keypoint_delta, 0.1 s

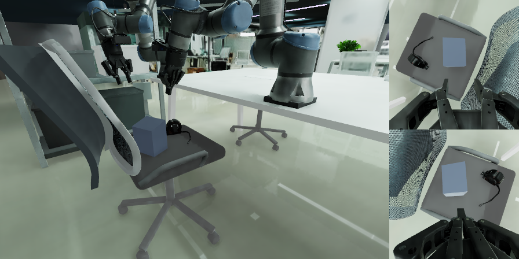R -106 149 756, -29 94 20, 56 0 83, 0. L -313 122 858, 28 94 -18, -53 0 -85, 50. Camera 192, -1 39 92, 100 2 0

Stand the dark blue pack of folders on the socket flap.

R488548502499500497498500497 L503571507499501502499500502
